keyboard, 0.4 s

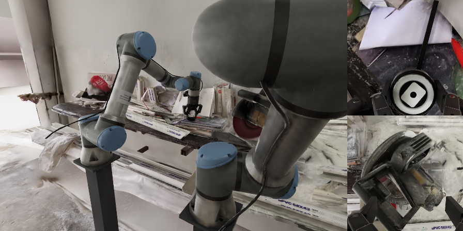R 388 70 789, 27 87 41, 82 2 -57, 88. L 123 407 1266, -5 98 17, 95 0 31, 58. Camera 501, 0 29 96, 100 0 0

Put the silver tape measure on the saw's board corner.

L> d1 r3 s24 x40
